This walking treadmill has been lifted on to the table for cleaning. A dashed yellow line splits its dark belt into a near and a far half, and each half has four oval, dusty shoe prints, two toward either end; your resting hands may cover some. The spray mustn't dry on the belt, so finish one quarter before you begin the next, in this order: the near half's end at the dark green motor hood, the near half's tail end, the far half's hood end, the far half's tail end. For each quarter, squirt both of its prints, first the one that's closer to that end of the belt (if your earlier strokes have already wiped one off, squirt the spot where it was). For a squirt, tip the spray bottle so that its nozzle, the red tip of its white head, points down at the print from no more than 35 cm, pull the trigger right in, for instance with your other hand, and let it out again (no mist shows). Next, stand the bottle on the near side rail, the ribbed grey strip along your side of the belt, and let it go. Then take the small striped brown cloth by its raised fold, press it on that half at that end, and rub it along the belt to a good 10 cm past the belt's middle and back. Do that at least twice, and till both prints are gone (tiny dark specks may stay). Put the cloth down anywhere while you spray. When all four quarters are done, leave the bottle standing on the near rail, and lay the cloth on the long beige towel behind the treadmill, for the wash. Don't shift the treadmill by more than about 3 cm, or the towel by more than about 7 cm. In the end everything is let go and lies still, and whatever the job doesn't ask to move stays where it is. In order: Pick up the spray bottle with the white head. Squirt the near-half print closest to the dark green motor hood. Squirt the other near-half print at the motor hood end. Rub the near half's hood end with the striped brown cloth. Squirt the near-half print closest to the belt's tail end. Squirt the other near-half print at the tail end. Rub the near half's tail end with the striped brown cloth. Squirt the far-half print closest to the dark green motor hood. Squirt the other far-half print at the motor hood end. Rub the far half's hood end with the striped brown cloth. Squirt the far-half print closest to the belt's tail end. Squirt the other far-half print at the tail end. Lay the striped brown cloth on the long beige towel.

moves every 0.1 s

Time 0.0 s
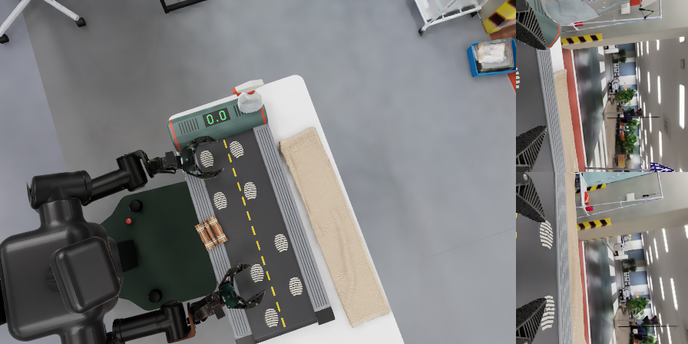C584 R508837196589511544543511410096e367812150 L477830305599506516516506401095e334810263

L500498505500500500490
L499496510500499500490
L499491520500498499491e494498525
L499488526500498499500e492496534
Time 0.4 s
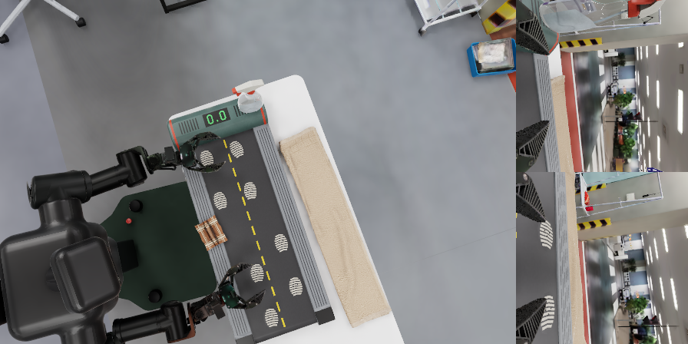C584 R508837196589511544543511410096e367812150 L476828309598505518518504402086e333810266

L498487527501498500500
L497486530500497499500
L497482532500496499500e495494529
L497481532500496499500e493491535
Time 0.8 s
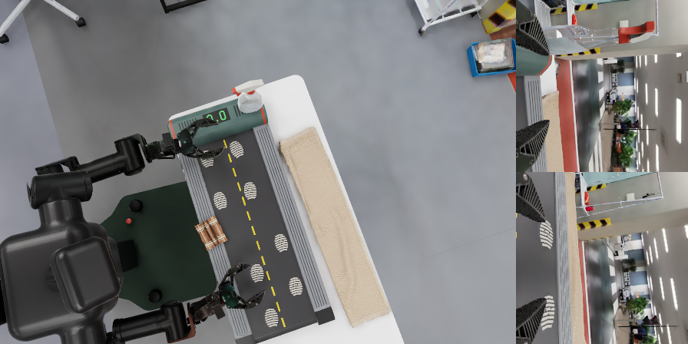C584 R508837196589511544543511410096e367812150 L476822323597504523523503403085e332808277

L497480527501498499500
L496481527500497499500
L496477528500495499500
L496474527500495498500e497493519
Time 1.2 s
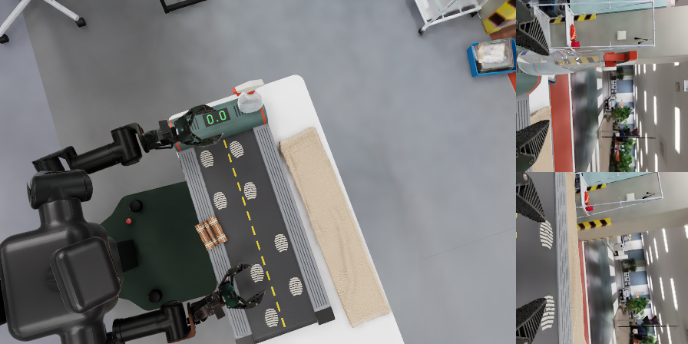C584 R508837196589511544543511410096e367812150 L474814334596503528528502404085e331807284

L496470523500495498500e495491520
L495471519501496499500
L497471515500496498500
L499472515500495498500
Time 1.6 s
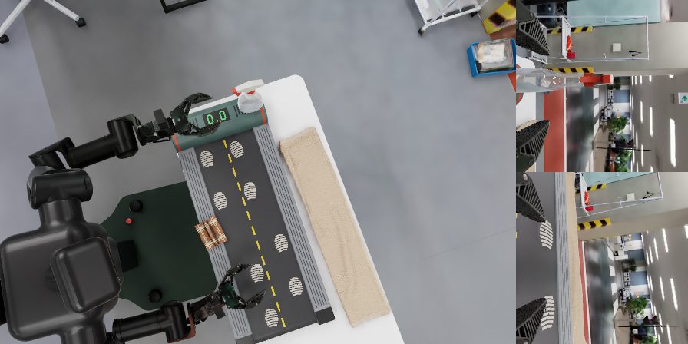C584 R508837196589511544543511410096e367812150 L473804341594501534534501406085e330805288

L507477512500497498500
L513482510500498499500
L511491507
L509494504
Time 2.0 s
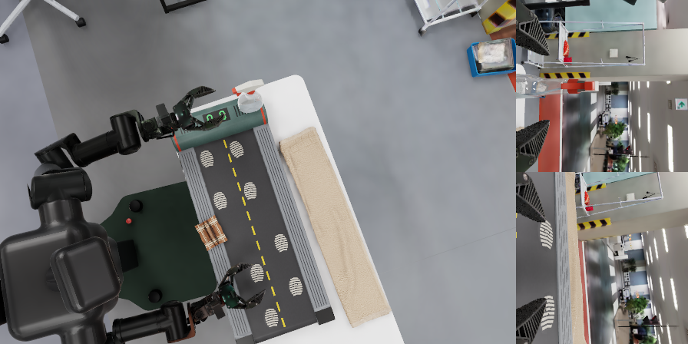C584 R508837196589511544543511410096e367812150 L477797345593500537537500407085e335806292

L507499503
L506500502
L503501501
hold
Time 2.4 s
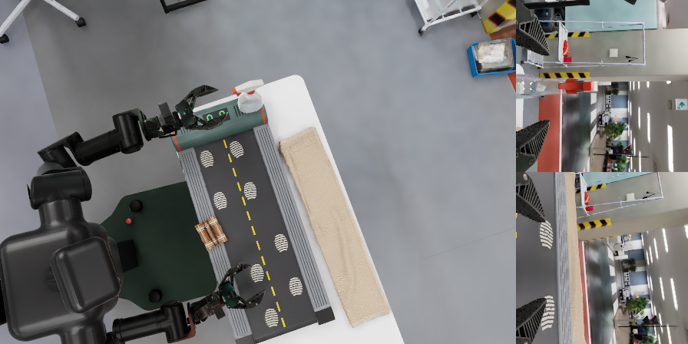C584 R508837196589511544543511410096e367812150 L478797346593500537537500407085e337807293

hold
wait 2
L506499502
L510499505
L518499509
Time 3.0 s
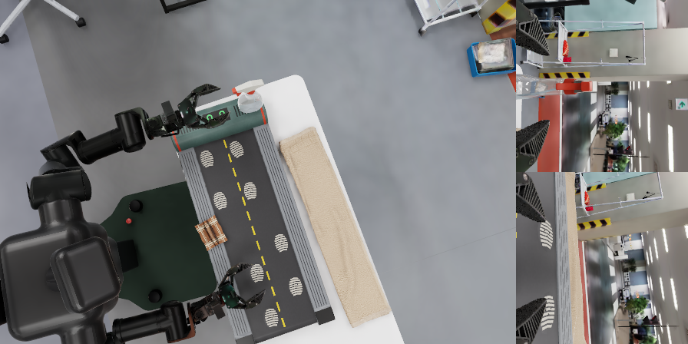C584 R508837196589511544543511410096e367812150 L480797347593500537537500407085e339807294

L524500512
L528498513500500499475
L526498511500500499475
L518499507500501500480
